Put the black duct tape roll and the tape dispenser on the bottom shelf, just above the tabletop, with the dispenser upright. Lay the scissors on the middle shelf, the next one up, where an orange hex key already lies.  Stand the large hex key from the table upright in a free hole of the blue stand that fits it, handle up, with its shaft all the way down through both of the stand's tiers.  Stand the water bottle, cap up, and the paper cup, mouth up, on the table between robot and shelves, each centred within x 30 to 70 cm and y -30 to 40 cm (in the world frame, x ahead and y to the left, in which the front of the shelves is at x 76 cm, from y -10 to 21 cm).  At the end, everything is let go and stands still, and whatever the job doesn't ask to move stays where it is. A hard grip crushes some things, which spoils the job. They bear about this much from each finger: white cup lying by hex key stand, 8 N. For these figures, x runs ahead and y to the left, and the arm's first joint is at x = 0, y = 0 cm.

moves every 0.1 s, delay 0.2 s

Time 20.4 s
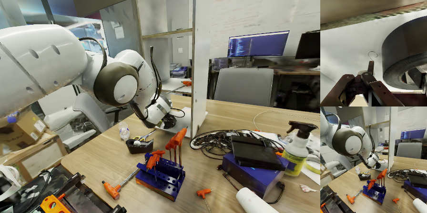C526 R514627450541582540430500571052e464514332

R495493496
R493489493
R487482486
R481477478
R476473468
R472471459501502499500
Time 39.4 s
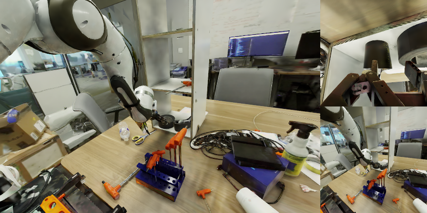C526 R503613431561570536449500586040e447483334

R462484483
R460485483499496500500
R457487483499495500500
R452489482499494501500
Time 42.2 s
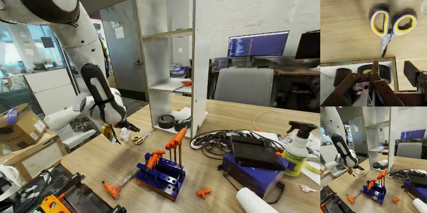C526 R457615417546574549428500569040e438469329

R500498499
R501498500
R501498500
hold
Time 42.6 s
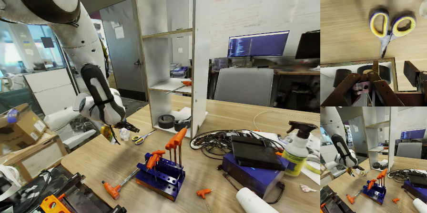C526 R457615416546574549427500569040e438469328

hold
hold
hold
hold
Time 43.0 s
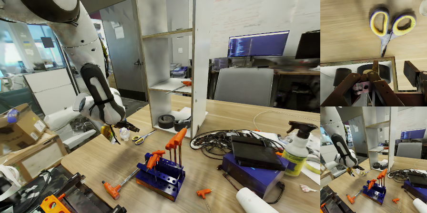C526 R457614416546574549427500569040e438469328

R503506503
R506512507
R512523515500501500500
R517535522500502500500
R516537524
R517544526e520546521
R517544526e520547519
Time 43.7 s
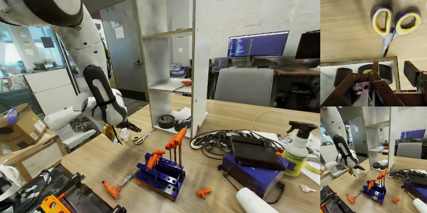C526 R461618419547574548428501570040e440473330

R516542525
R511533521
R508529519
R505526519
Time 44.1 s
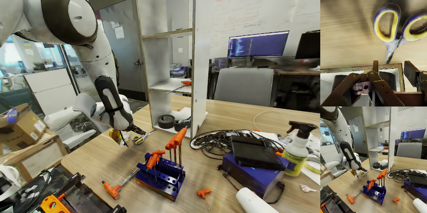C526 R466627423548574547429502570040e444482334

R504524518
R504523516
R503522513
R502521512
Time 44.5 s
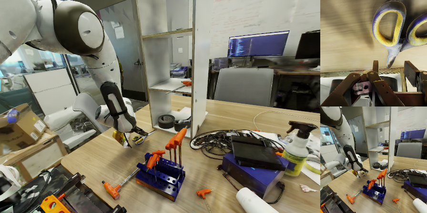C526 R468630426549573548429502570040e445486336

R502520511
R502520512
R501519511
R500518510499499503500
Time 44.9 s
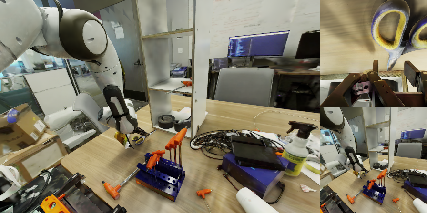C526 R469632428549573548429502571040e446489337

R499517508499499503500
R498515507499500503500
R498514506499500503500
R497513505499500503500
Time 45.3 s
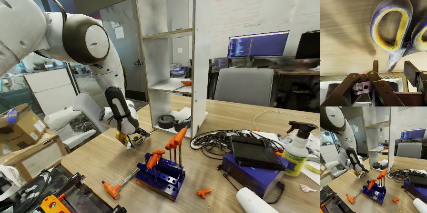C526 R470633429549573548429502570040e447491337

R497513505499500503500
R498512504499500503460
R499509502500501502460
R500505501500501501463
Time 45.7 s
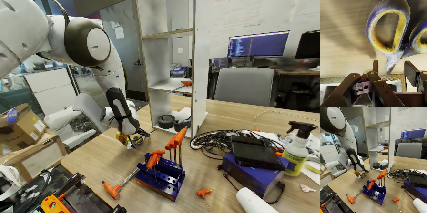C526 R469635430547574548428501570037e447492337

R500502500500501500472
R500502498500500500480
R500502497499500500480
R500502497499500500480
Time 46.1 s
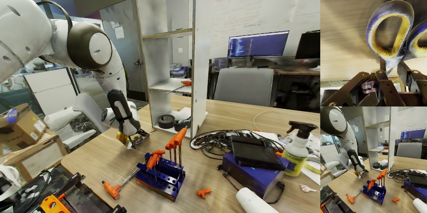C526 R470636431547574548429500570020e447494338

R500502497
R500502497
R500502497
R500502497
R500502497
R500502497
R500502497
R500502497
R500502497
R500502497
R500502497
R500502497
R499500497
R498497496
R496489495
R494480493
R493465491
R492450488499499501490
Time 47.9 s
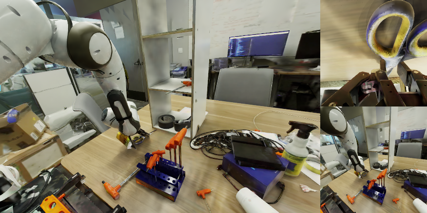C526 R469636431547575547429500570020e447493337

R493429487499499501490
R495414485498499502490
R498427485
R501423481497499501490
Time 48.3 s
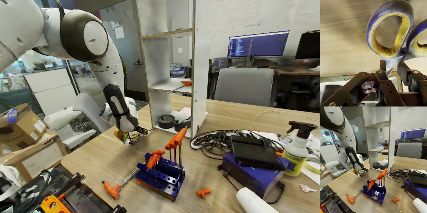C526 R467626430544577546428499570020e446485335

R502422477496498501490
R501438479496499501490
R501454482
R500472484
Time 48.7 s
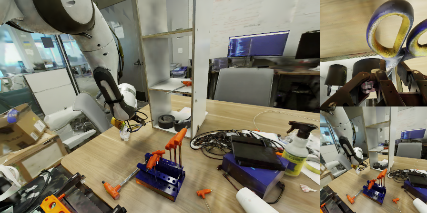C526 R467608428540580544427499568020e445473329

R498485486
R498489489
R500489492
R501489495
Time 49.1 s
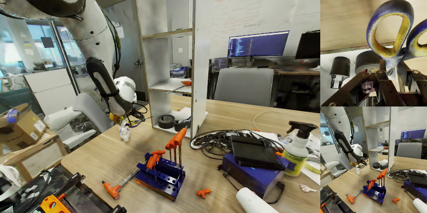C526 R467604425540581543427500568020e443467325

R502492498
R502495500
R502499501
R502502501
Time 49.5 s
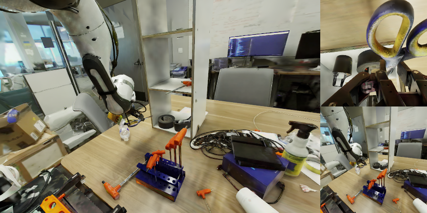C526 R467601424540581543427500568020e443465323

R501503502
R500503502
R499503502
R499503502
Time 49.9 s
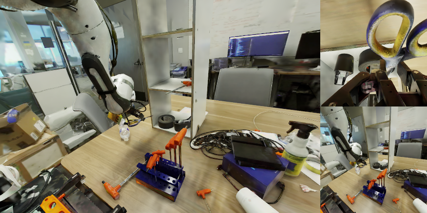C526 R467600424541580543427501569020e443464323

R499503502
R499503502
R499503503
R499502503
R499501503
R500500503
R501500503
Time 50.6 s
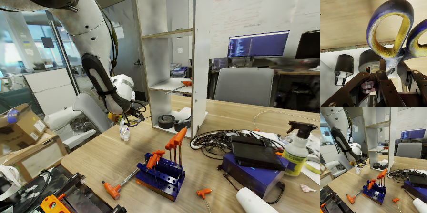C526 R467601423541581543427501569020e443465323

R501500503
R501500502
hold
hold
hold
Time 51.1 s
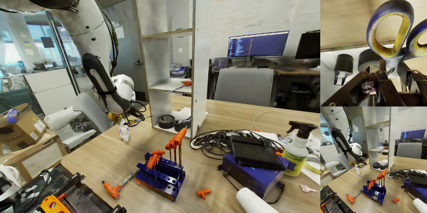C526 R467601424541580543427501569020e443465323

hold
R501476496498499502490
R502453492496498504490
R503431488494497506490
R504415481494496506490
R502433478495496504490
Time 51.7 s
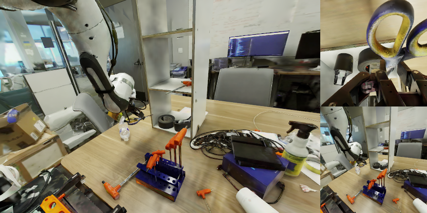C526 R468595426539583540428500569020e442461320

R500435472495495504490
R497436470493495505490
R498429469492495506490
R501421469491495505490
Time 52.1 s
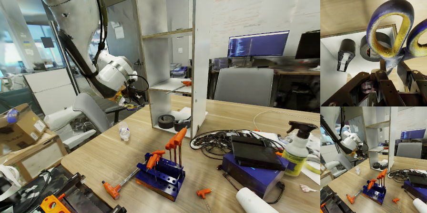C526 R469574424533587538426499568020e439451309

R503421467491494503490
R504424466492494502490
R508437467494492501490
R514449469496491499490
